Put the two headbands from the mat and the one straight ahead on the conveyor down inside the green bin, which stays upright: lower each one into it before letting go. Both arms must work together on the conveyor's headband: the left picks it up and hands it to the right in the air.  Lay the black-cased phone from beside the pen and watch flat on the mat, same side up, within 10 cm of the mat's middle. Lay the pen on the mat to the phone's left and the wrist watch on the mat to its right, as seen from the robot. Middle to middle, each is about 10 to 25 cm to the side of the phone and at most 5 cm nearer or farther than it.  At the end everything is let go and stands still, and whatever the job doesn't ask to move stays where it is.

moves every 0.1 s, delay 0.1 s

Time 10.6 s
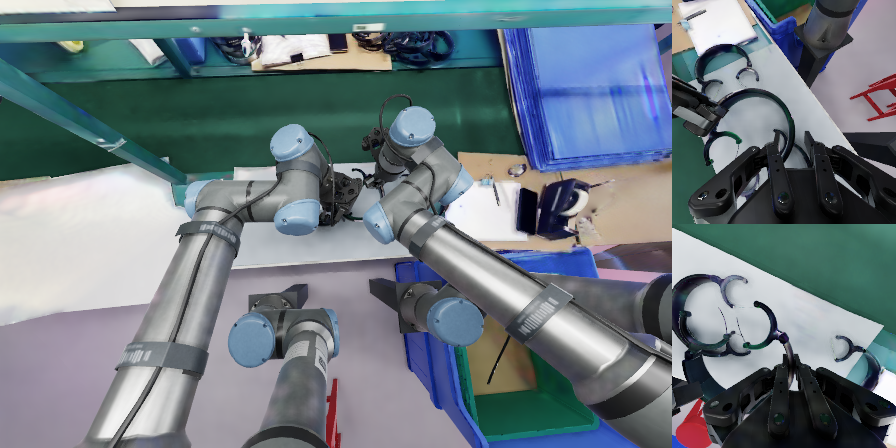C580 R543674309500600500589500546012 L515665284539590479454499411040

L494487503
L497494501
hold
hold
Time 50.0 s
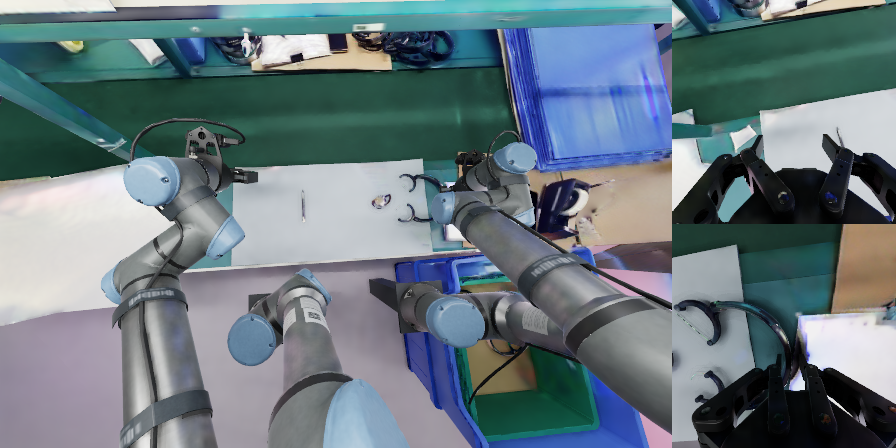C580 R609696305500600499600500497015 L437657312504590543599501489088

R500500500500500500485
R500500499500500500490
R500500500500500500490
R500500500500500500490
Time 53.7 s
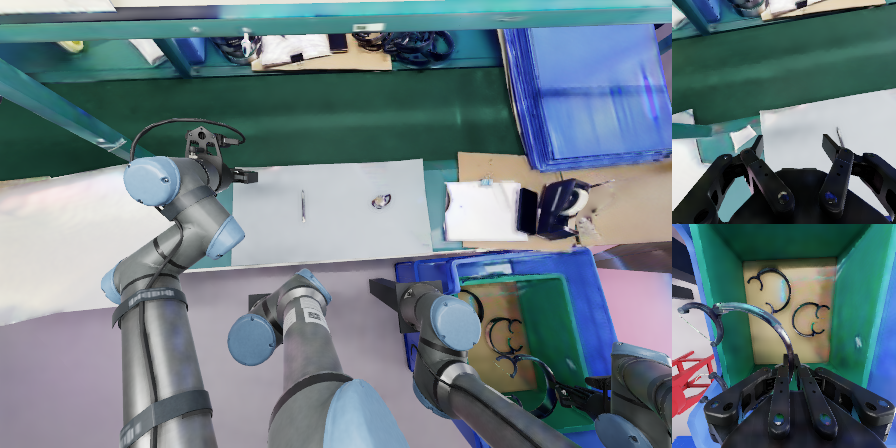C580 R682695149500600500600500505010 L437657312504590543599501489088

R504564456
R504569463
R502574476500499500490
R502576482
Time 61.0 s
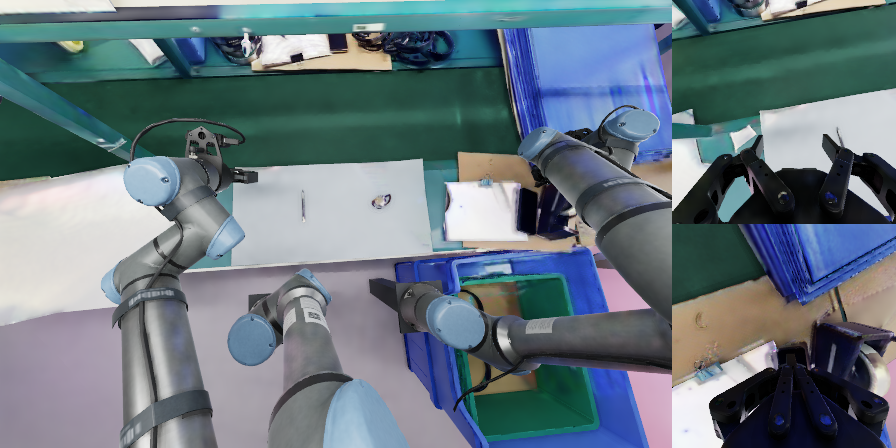C580 R688686317523597492590476462000 L437657312504590543599501489088

R510531502
R508524500
R505515498
R503510498
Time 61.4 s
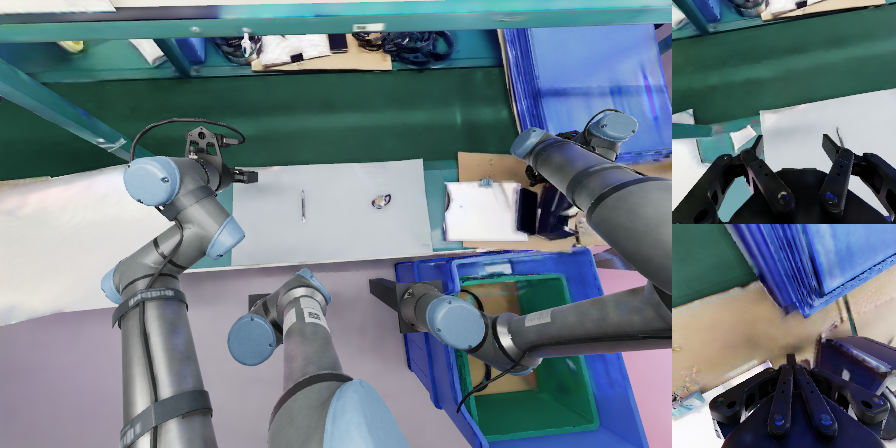C580 R692695319523597491589475463000 L437657312504590543599501489088

R500505492
R498503487
R496501483
R496499483
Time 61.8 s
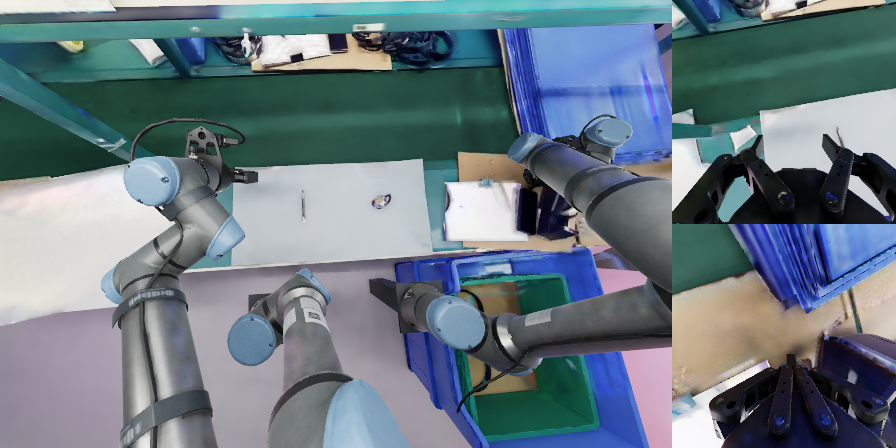C580 R692698316523597491589475463000 L437657312504590543599501489088

R496499482
R496499482
R497499484
R497500484
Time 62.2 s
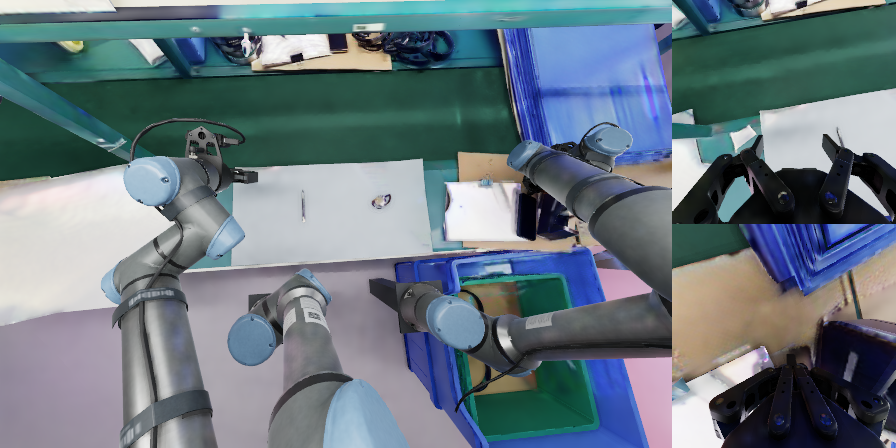C580 R690697311523597491589475463000 L437657312504590543599501489088

R496487492
R494475499
R485464491502500501500
R477463477503499502500
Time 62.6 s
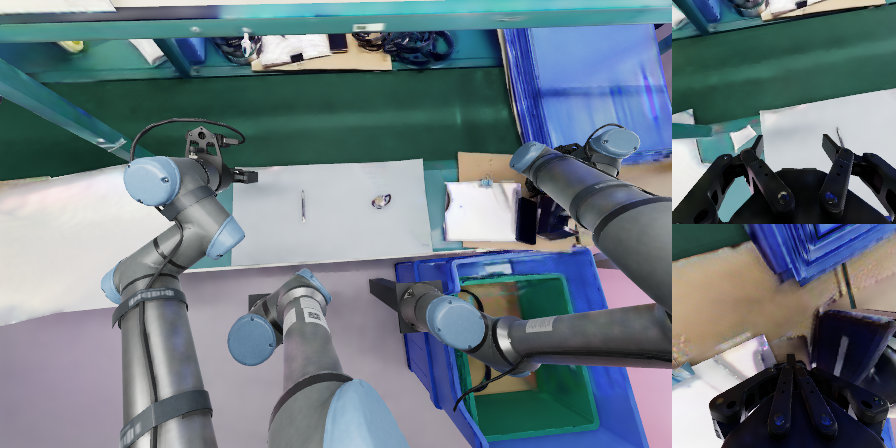C580 R688692308523597491589475463000 L437657312504590543599501489088

R471469453509495505500
R472476441513492508500
R481483434515491510540
R490484439514492510540
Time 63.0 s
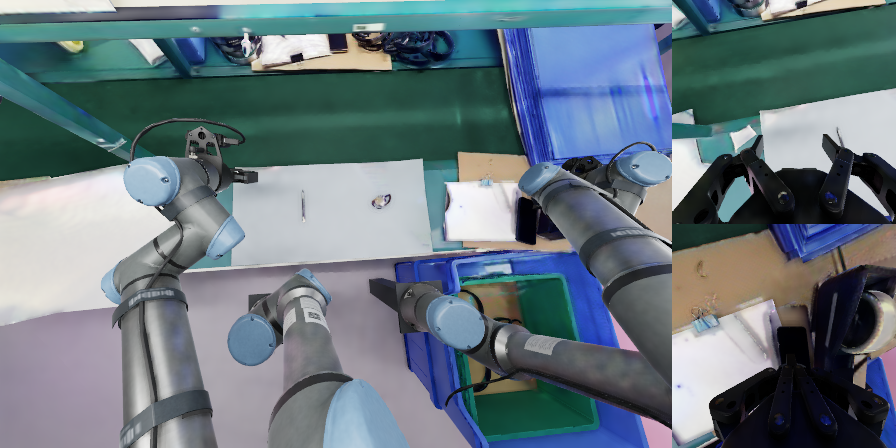C580 R679682292516599503593486466000 L437657312504590543599501489088

R499487447511493508540
R502489453509494507540
R503492464506496505540
R503493470504497504540
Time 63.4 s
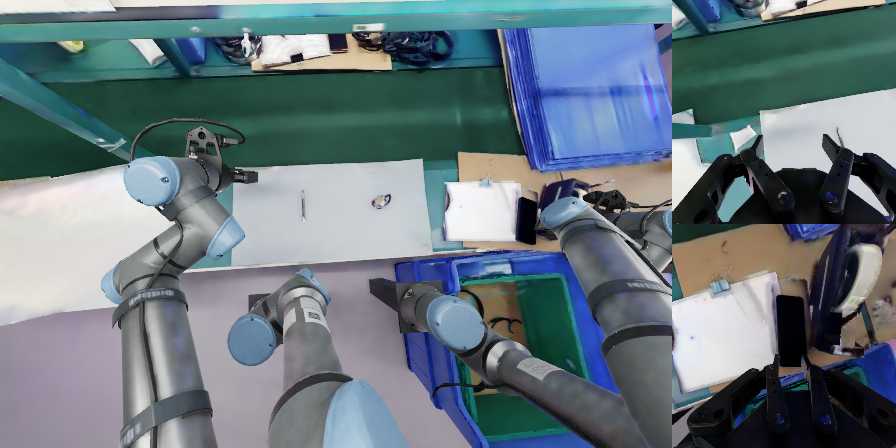C580 R678677272504598518597501474048 L437657312504590543599501489088

R501496484502499502532
R501498492501499501521
R500500500501500500509
hold
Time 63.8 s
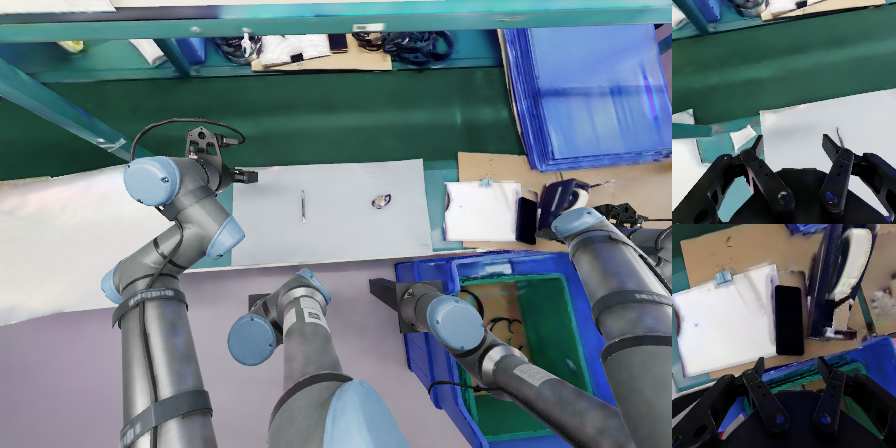C580 R679676267502598520597503475081 L437657312504590543599501489088

hold
hold
hold
R500514501
R501527503499499500500
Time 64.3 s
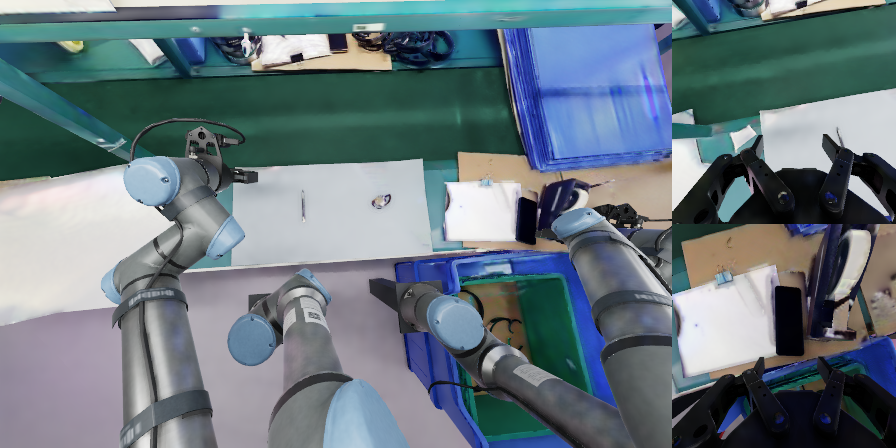C580 R679676268502598521597503476080 L437657312504590543599501489088

R502538505
R502539506
R501535506
R500531506
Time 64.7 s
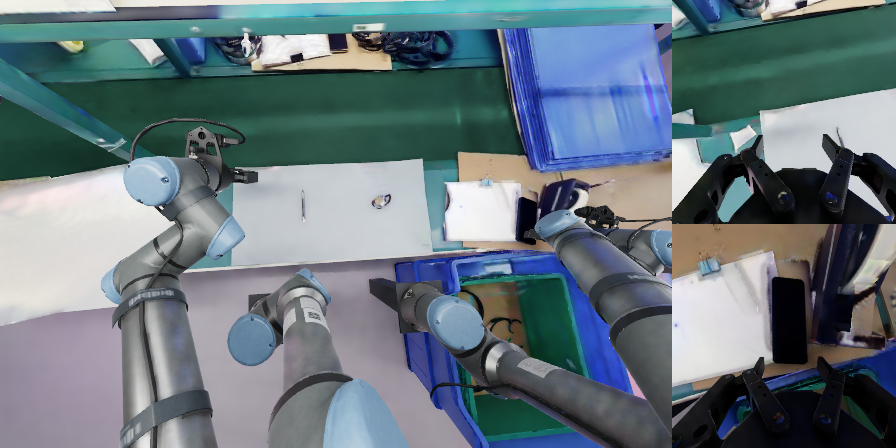C580 R679689269502598520597503476080 L437657312504590543599501489088

R500522505
R500518504
R500511502
R500508502
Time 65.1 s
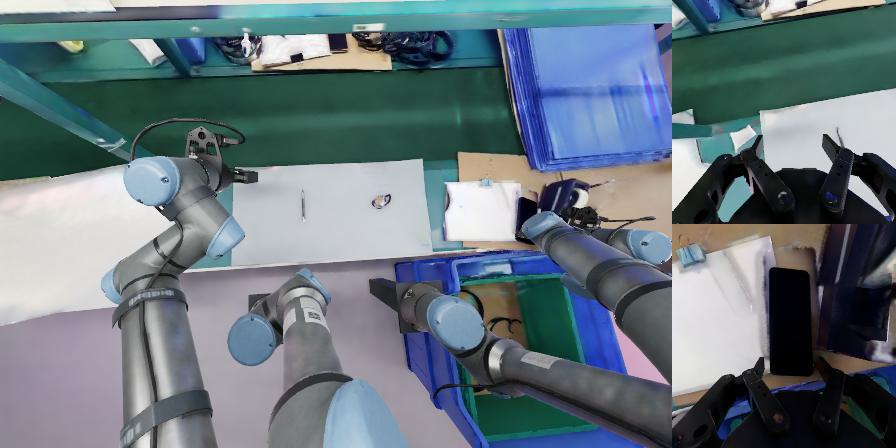C580 R679696271502598520597503476080 L437657312504590543599501489088

R500504501500500500481
R500502501500500500481
R500500500500500500482
R500500500500499500493
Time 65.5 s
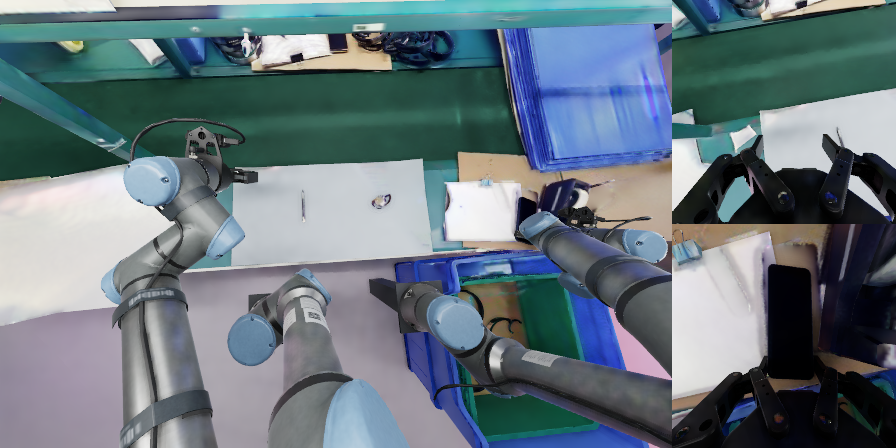C580 R679698271502598520597503476069 L437657312504590543599501489088

R500500500500499500493
R500500500500500500493
hold
hold
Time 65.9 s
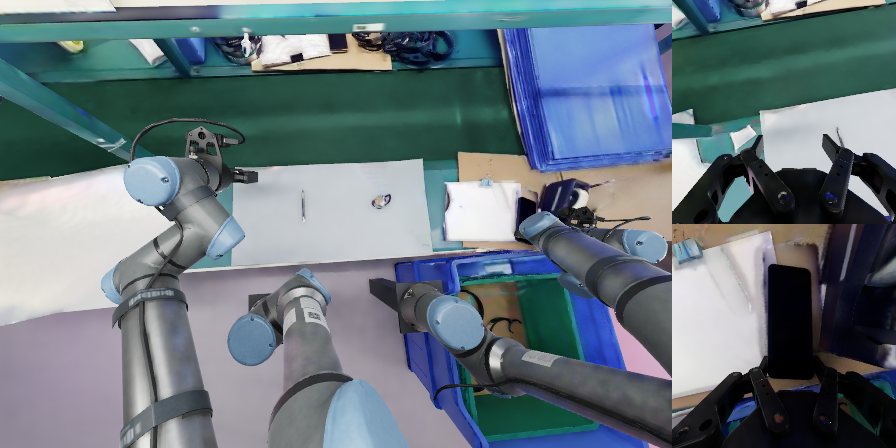C580 R679698271502598520597503477069 L437657312504590543599501489088

hold
hold
R496488502500500500460
R492475503
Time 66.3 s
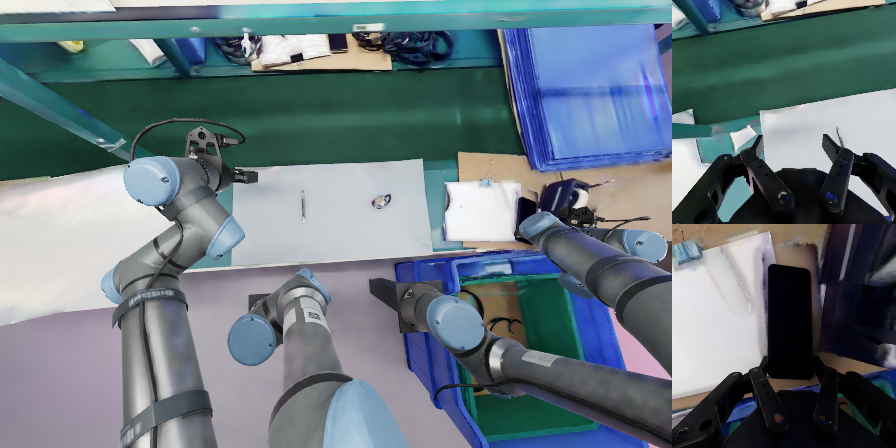C580 R679698271502598520597503476069 L437657312504590543599501489088

R478460508
R467455510
R445466514
R432479515
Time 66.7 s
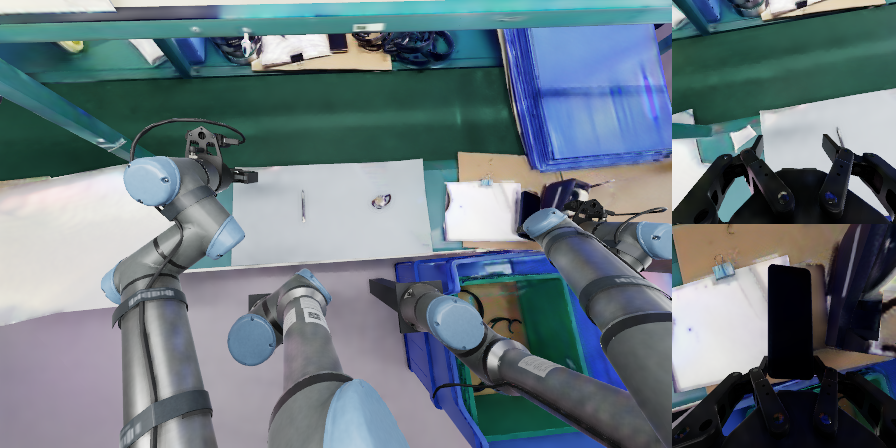C580 R670685274502598520597503476069 L437657312504590543599501489088

R421494516500498499490
R422496516500497499490
R421500516500495499490
R421499516501496499490
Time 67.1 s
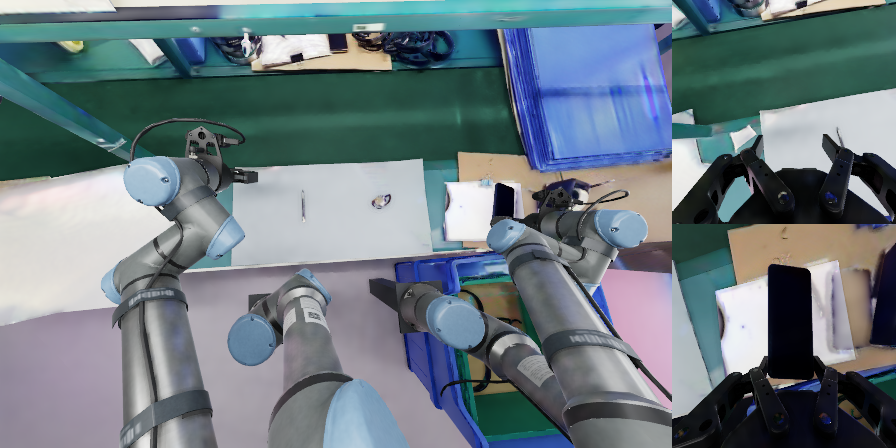C580 R643682279502598520598502479069 L437657312504590543599501489088

R421500515501495499490
R421499514501495499490
R421500514501495500490
R420499513501495500490
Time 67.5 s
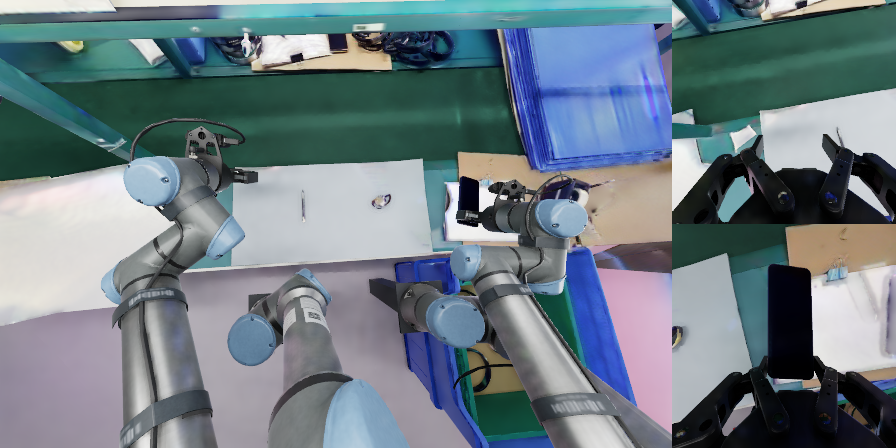C580 R615682284502598520599501485069 L437657312504590543599501489088

R420500511501495500490
R420499509501494499490
R420500507502494499490
R420500506501494499490
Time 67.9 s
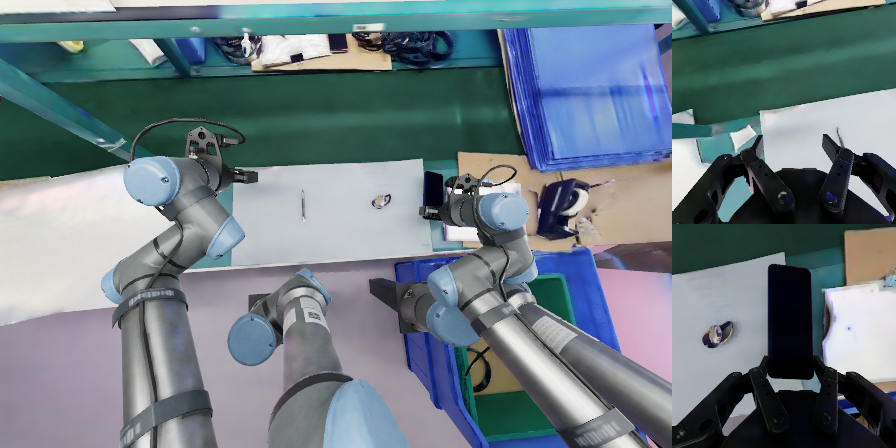C580 R586682288501598522600501492069 L437657312504590543599501489088

R419500504501495500490
R419500502501495499490
R419499499502495500490
R419499498501495500490
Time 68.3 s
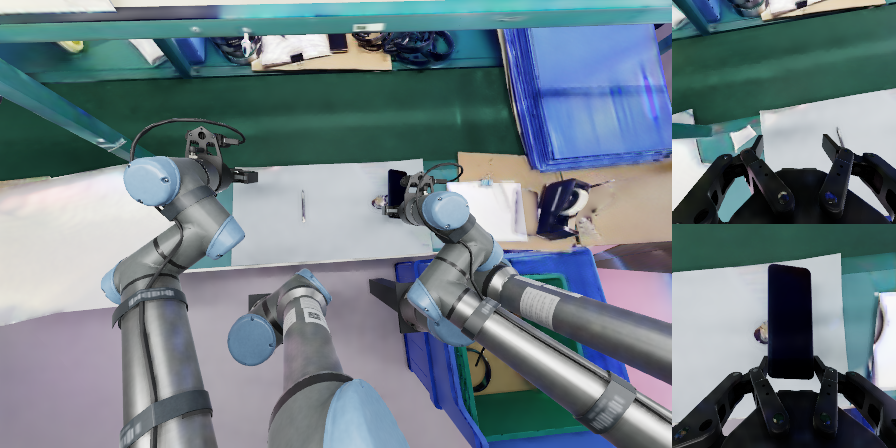C580 R557682289500597523600500498069 L437657312504590543599501489088

R421500496501496500490
R421501496501496499490
R432511496501496500490
R442520497501497500490
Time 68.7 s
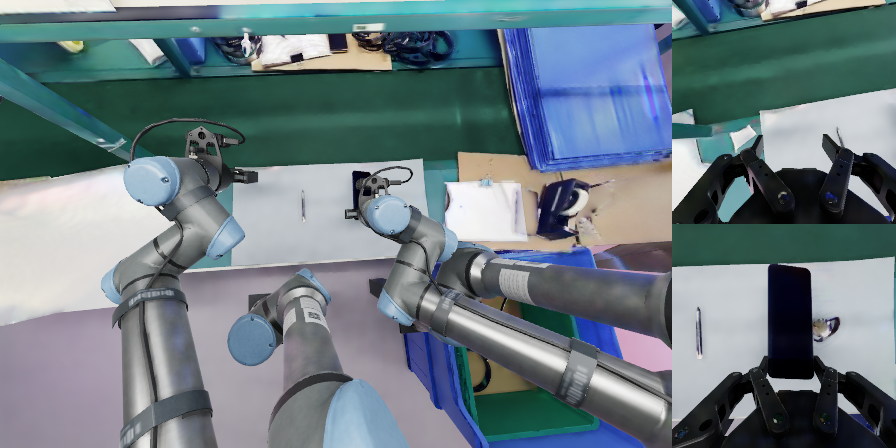C580 R525683288499597524600500505069 L437657312504590543599501489088

R464532498
R476535499
R492532500
R496526500
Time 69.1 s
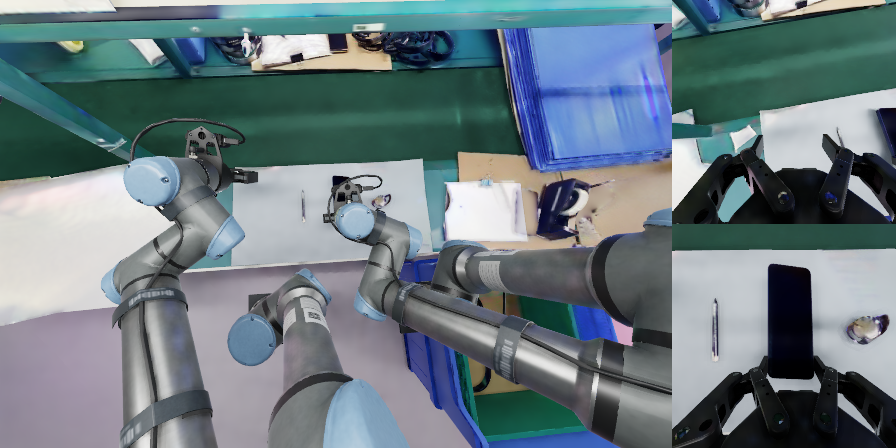C580 R516693287499597525600500506069 L437657312504590543599501489088

R500515500
R500510500
R500503500500500500518
R500501500500500500518
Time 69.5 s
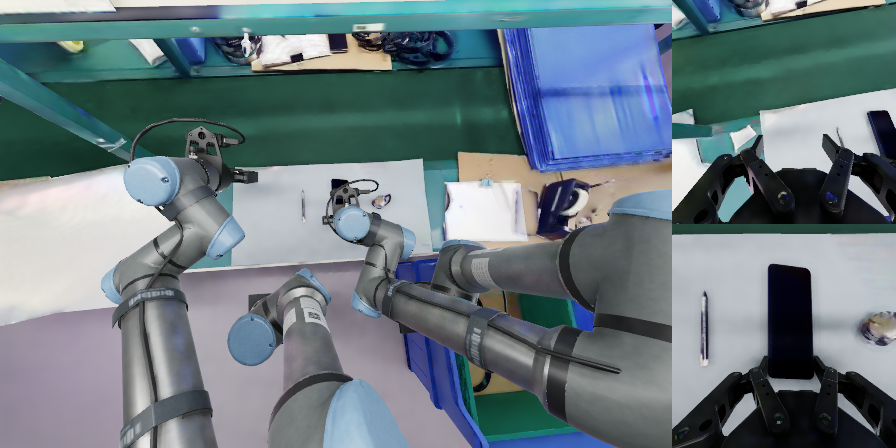C580 R515699287499597525600500506069 L437657312504590543599501489088

R500499500500500500518
R499499500500500500513
hold
hold
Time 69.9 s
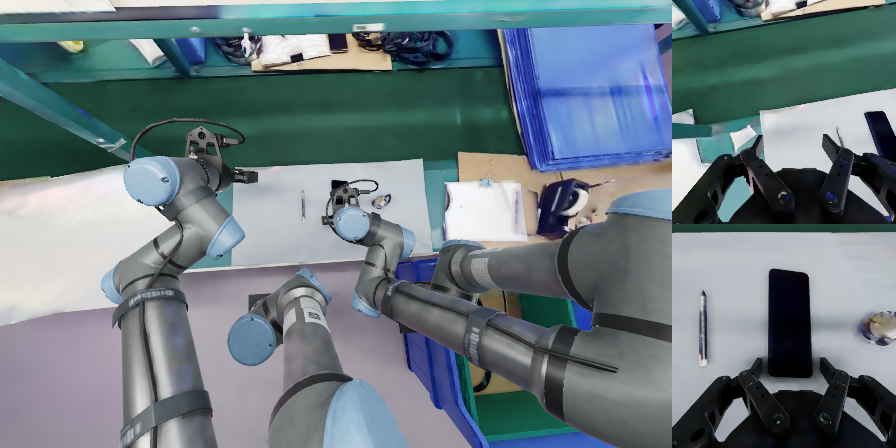C580 R515699287499597525600499506086 L437657312504590543599501489088

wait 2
R500486496
R500472493
R500452490
R500444491
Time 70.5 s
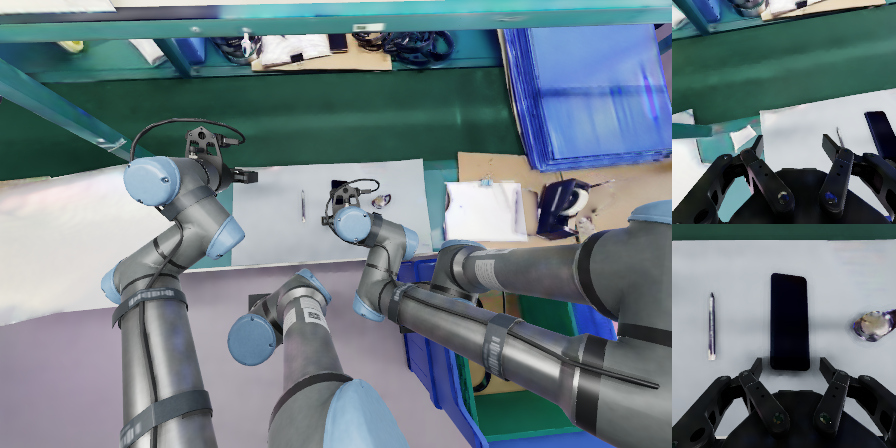C580 R515693285499597524600499506086 L437657312504590543599501489088

R500443493
R500449496
R500459498
R500465499
